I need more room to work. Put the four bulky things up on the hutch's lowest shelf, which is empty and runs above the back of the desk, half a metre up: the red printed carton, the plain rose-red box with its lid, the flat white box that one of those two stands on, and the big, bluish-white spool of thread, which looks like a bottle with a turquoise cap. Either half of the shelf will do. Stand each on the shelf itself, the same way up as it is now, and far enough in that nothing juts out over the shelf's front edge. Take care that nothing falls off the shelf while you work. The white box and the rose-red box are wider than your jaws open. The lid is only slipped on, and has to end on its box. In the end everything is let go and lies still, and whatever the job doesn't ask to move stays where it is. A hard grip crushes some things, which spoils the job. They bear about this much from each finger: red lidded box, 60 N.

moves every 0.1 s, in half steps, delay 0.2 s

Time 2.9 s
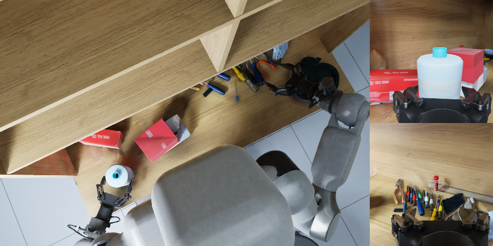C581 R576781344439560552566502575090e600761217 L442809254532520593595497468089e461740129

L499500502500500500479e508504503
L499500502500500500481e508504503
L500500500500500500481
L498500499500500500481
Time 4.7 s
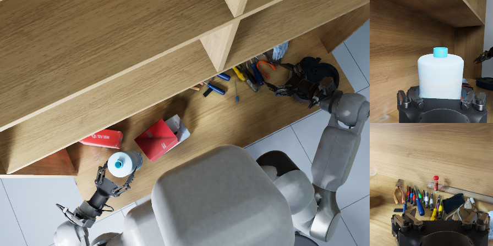C581 R576781344439560552566502575090e600761217 L455772266559504581581496441079e445738130

L574362513521542507490
L570360506522540510490
L563358497520536515490
L556356490517530519490
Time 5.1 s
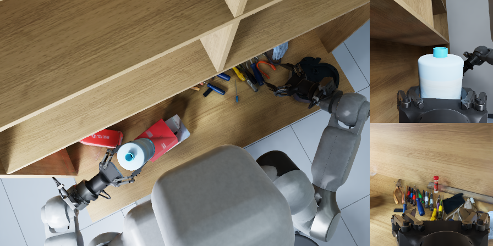C581 R576781344439560552566502575090e600761217 L470742271582496557557510418079e424741141

L548354489516524520490
L541356491515518522490
L525354494511516523490
L512354496507514522490
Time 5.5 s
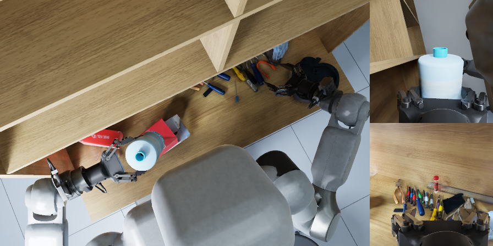C581 R576781344439560552566502575090e600761217 L479713270591503541540523411079e403736155

L498356499500506517490
L488358498493502513490
L482362485483492507490e464332487
L476364479471482505490e505350455
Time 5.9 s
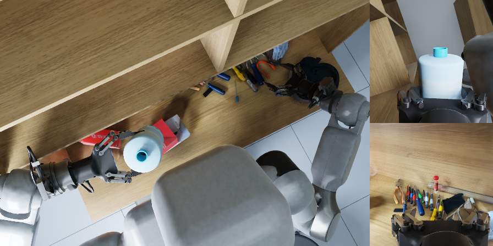C581 R576781344439560552566502575090e600761217 L481682267593513533529526408079e384712167

L500386489460470505490
L517410512452460511490
L531450556455452508490e641244414
L533472600463442504490e682246435
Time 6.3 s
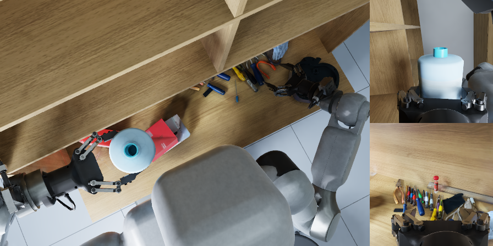C581 R576781344439560552566502575090e600761217 L481660265585528544547498412079e390674159

L511512637477438500490e654312484
L505526644496448499490
L505544642511462498490
L509550637523474502490
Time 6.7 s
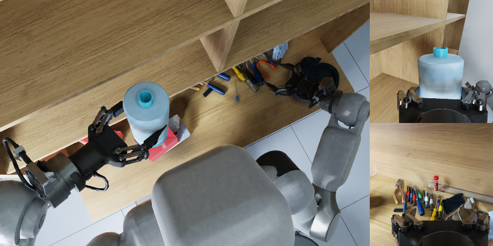C581 R576781344439560552566502575090e600761217 L485657290563536569577485438079e414635156

L516554622521482501490e504428622
L523556610517484500490e496440638
L525546581511490498490
L520540558507496498490
